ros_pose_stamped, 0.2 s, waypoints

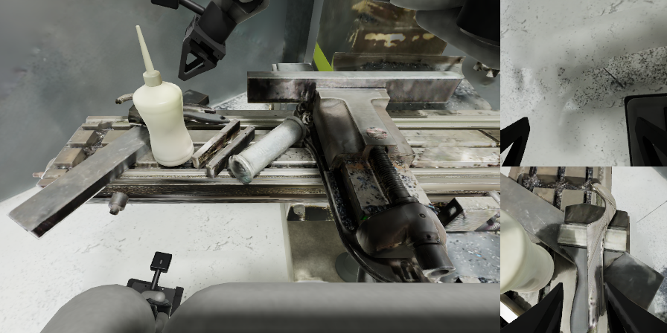R 542 190 138, -6 65 -76, 100 10 0, 35. L 279 308 -360, 47 16 -87, -9 -97 -23, 89. Base. Camera 63 61 362, 69 0 -72, 0 -100 1
right_pose: {position: {x: 0.5422, y: 0.1901, z: 0.1384}, orientation: {x: -0.631, y: -0.695, z: -0.233, w: 0.257}}
right_gripper: {position: 0.0349}
left_pose: {position: {x: 0.2794, y: 0.3084, z: -0.3596}, orientation: {x: -0.964, y: 0.074, z: -0.235, w: 0.102}}
left_gripper: {position: 0.0894}
base: {forward: 0.0000, left: 0.0000, turn_left: 0.000}

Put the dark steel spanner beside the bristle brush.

right_pose: {position: {x: 0.5343, y: 0.1805, z: 0.1645}, orientation: {x: -0.633, y: -0.694, z: -0.235, w: 0.249}}
right_gripper: {position: 0.0364}
left_pose: {position: {x: 0.2793, y: 0.3084, z: -0.3598}, orientation: {x: -0.964, y: 0.074, z: -0.235, w: 0.102}}
